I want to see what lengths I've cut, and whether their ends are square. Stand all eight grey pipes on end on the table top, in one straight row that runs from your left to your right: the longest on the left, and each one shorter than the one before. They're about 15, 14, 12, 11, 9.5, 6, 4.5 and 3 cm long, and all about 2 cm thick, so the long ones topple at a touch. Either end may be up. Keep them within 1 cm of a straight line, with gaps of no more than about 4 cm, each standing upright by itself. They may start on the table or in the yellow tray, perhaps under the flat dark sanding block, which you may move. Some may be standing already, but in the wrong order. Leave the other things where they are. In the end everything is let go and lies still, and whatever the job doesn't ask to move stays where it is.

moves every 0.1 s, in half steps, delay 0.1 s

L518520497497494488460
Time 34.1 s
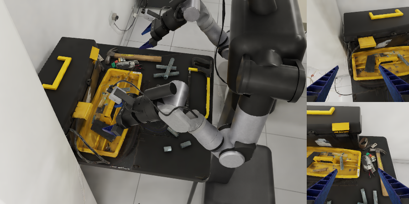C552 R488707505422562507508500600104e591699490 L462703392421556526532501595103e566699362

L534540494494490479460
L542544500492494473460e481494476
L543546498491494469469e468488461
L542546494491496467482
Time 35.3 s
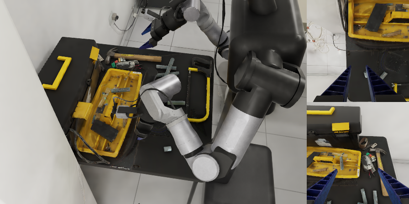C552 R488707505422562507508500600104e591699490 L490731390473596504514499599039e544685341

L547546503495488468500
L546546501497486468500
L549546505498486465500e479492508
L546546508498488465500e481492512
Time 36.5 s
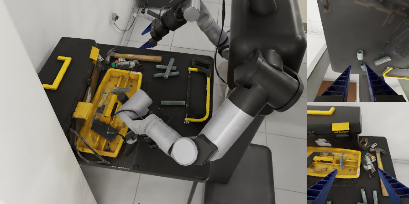C552 R488707505422562507508500600104e591699490 L515756395536593504490499600039e532681348

L511516503501496489500e482484501
L509518504501498489500e478482502
L502518493498498492500
L506512500500498494500
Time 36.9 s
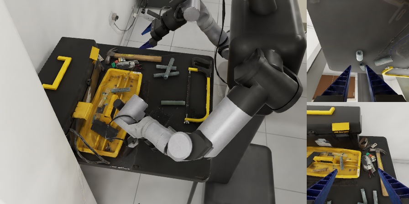C552 R488707505422562507508500600104e591699490 L517760395544590506488499599039e529680350

L507510502500498494500
L505510503e485490506
L505512503500500494500e483488507
L503512495498500494500
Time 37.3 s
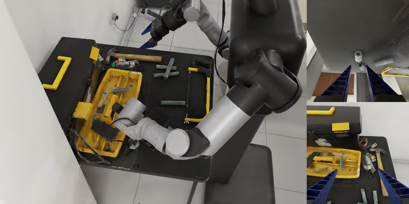C552 R488707505422562507508500600104e591699490 L519762396548588507487499599039e528679352

L504508499
hold
hold
hold
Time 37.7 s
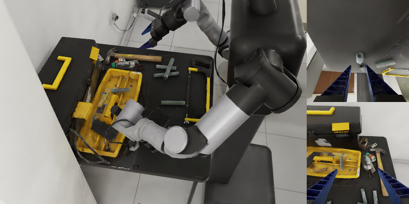C552 R488707505422562507508500600104e591699490 L519763396549587507487500599039e527679353

hold
R508508506499512488460 L499510502
R516516512498524478460 L497520505
R520520511494528479460e467492522 L499524502
R528526517494532481468e482492530 L501524502500498500500
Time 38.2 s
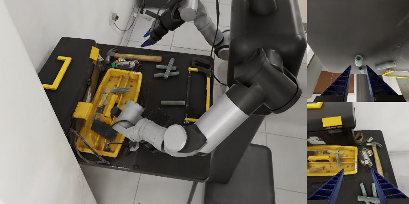C552 R491709507430570515521500598063e586698490 L519766396549587507487499599039e527679355

R537530529497532482481 L502518499
R541532526494532485494 L501514498
R543534527494534485500e501496518 L501510498498500501469
R546536528492534486500e504494530 L502504499498500501469
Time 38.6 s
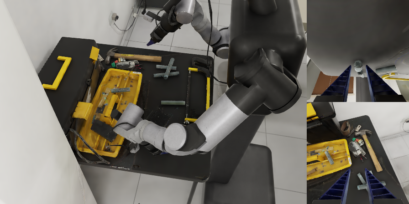C552 R499715513445578528545500589039e584697491 L519769397549587507486499599032e527680357

R549536532491532484500 L500500500500500500484e491490498
R530522518495520489500 L500500500500500500489e491490496
R510508497495506497500e492502465 L496500493498500501489
Re502500506 L497500497500500500489
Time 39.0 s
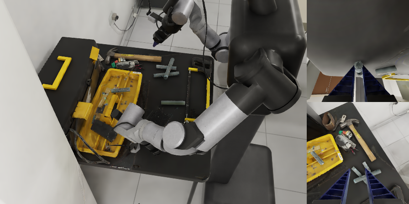C552 R506721517457584533560500580039e583698485 L520769397549587507486500599019e526679357

hold
hold
hold
hold
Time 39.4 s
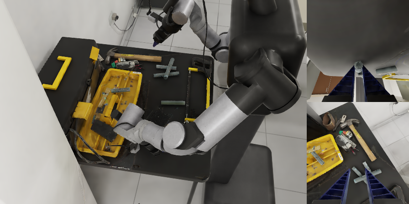C552 R506721517457584533560500580039e583698485 L520769397550587507486499599019e526679357

hold
hold
R503522503496486493500 L497480511498510513490
R507542509491472484500 L496458524496522524490
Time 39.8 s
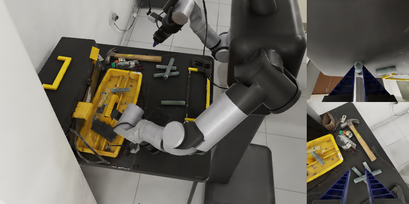C552 R506722517456585531558500582039e583698487 L519769397548588506487500599019e526679356

R510544514491470482500e511492568 L501452548501530527490
R508540506491470484500e513488573 L501456554502530529490
R512536505495468483500 L499460561504530528490
R508532500495466483500 L497466563504528528490
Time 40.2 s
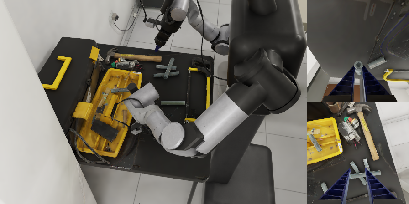C552 R508730517462591515537500593039e585696498 L518760406529596498505500600019e525677354

R507526502495468483500e496478559 L499472567505528526490
R507524502497468484500e497474568 L498474565507530525490
R506522507499466484500 L495478564508530527490e480486531
R504522501499464484500 L495482564507530525490e480486533
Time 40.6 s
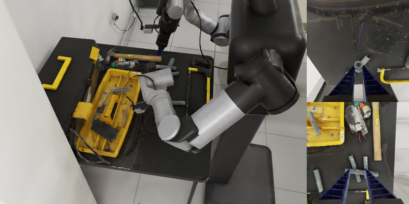C552 R509736517471596503512500599039e584692509 L516755418509600498525500597019e523676359

R507520502501466483500 L493484562509530524490
R509520502501466483500e486466552 L493488562511528524490
R507518502502466485500e487460558 L495492564513528523490
R506520507504466486500 L497494563513530523490
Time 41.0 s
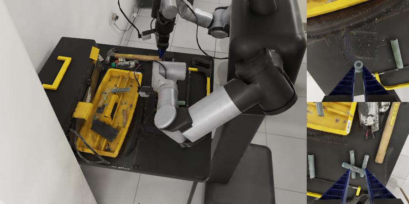C552 R511740517483598497486500599039e580687516 L514752431490599505544500590019e520674365

R504520501504464486500 L499496563515530523490
R505518503505464488500 L498498565516530520490
R505516503504466491500e485466534 L499502563516528520490
R505516503504468491500e486462537 L499504563516526520490
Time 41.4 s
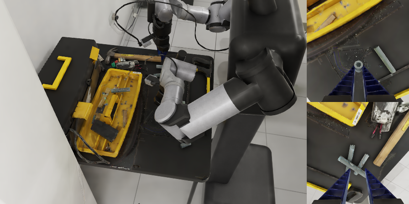C552 R513744517493600497460500592039e577682521 L512752444476595519562500579019e521675369

R506516507506472492500 L504508565518528518490
R504516501505476494500 L502512566520528519490
R502514501503482497500 L503516562520526517490e523524502
R501512502503486497500e493476519 L508520562519526515490e525526501
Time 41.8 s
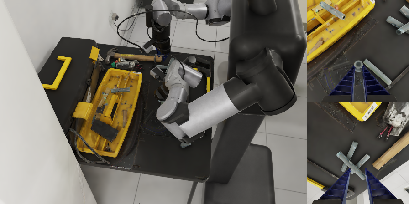C552 R514747517499600499443500582039e575678526 L511753459467586539577500564019e522677371

R501506502501490498500e492472523 L506522565523524514490
R500502506502494499500 L506524563523524514490
L506528559522524512490
L508528556522524512490
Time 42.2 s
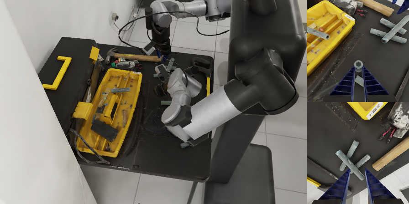C552 R514748518500600500438500578039e574674529 L511757473467574559587500548019e527682371

Re496482514 L504520530512514507490
Re494478516 L505520524511510503490
L503518532516514506490
L503522526514512504490
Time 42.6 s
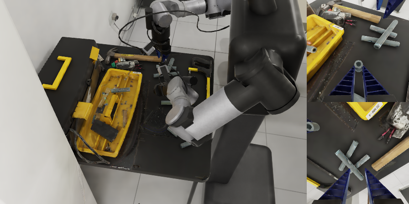C552 R514748518500600500437500578039e574672530 L512761481472563572593500537019e531685373

L499514517509508504490
Re494480514 L499514513509506502490
Re494476516 L499514513509506502490
L500514508507506502490
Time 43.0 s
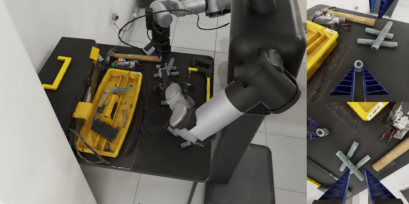C552 R514749518500600500438500578039e573671531 L513764485475557579595500530019e534688374

L500510508507506502490
L500510506506504500490
L500510506506504500490
L500508506505504503490
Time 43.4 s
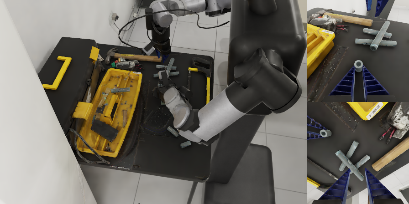C552 R514749518500600500437500578039e573670532 L513766486479552582597500525019e538690375

Re495482510 L500508506504504501490
Re495484510 L501504504
L498504499
L499504498
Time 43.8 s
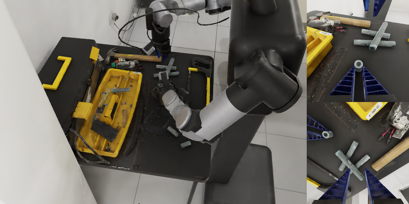C552 R514748518500600500438500578039e572668533 L513767488481550585597500522019e540691377

L499504498
L499504498
L499504498
L499504498
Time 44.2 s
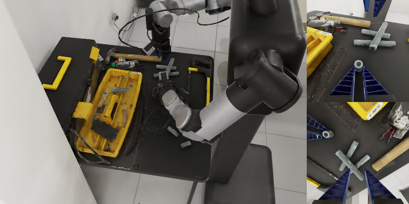C552 R514749518500600500437500578039e572668533 L513767488481550585597500522019e540691377

L499504498
L499504498
L499504498500498500520
L499502496500498500519
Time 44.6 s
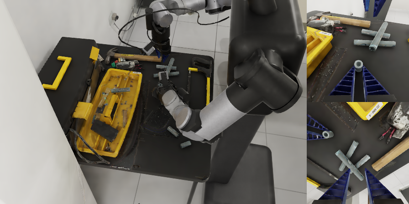C552 R514749518500600500438500578039e572668533 L513767488480550585597500523022e539691376

L504478478500500500513
L505454461
L507464473
R506498486503490497500 L512460476
